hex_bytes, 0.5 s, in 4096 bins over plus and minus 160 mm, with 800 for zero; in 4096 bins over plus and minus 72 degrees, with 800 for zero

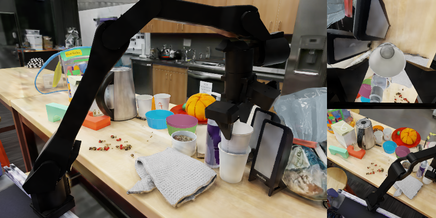R 176 217 480, 10 99 8, -68 13 -72, 76. Camera 357, 0 33 94, 100 0 0

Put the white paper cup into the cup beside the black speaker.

7F781F9048008008001DE
